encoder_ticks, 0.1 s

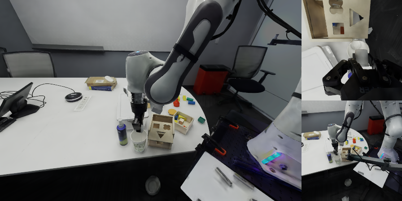R joints 20 29 11 -127 -12 155 2, 462 288 179, -1 0 -100, -59 80 1, 40. Camera 162 524 598, 58 -59 -56, -69 -72 4
2270,2375,2173,606,1913,3806,2073,40

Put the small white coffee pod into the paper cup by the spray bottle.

2280,2406,2160,622,1895,3825,2080,0
